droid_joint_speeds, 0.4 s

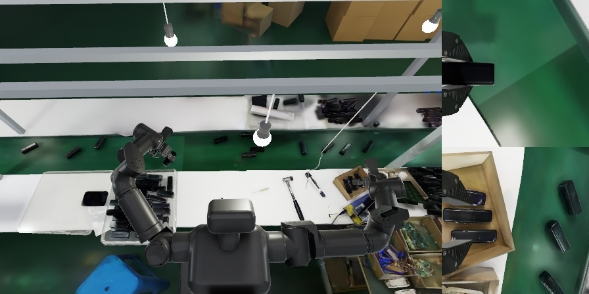R joints -24 -95 50 -66 -68 24 30, 393 -771 94, 45 -13 -88, 11 -97 20, 52. L joints 60 147 30 -70 106 47 -22, 553 317 95, 11 -9 -99, -54 -84 1, 31. Camera -140 30 1341, 52 -1 -85, -2 -100 0

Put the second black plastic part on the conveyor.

[0.00, 0.00, 0.00, 0.00, 0.00, 0.00, 0.00, 0.52, 0.43, 0.24, -0.13, 0.54, -0.61, -0.59, -0.72, 0.87]
